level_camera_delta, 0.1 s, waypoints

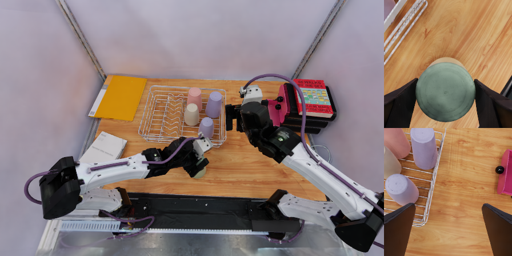R 181 592 409, -5 44 89, 99 -8 9, 85. L 14 747 292, 66 65 37, 49 0 -87, 68. Camera 862, -1 86 52, 100 1 0

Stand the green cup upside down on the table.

R500500500 L501504501499499501477
